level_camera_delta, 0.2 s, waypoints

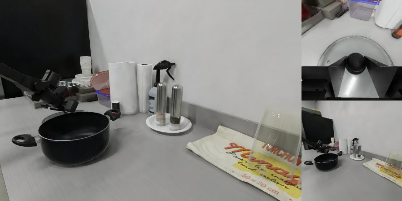R -414 348 867, 23 70 68, 94 1 -33, 41. Camera 404, 1 31 95, 100 -3 0

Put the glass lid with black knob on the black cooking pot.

R500497500500500500459
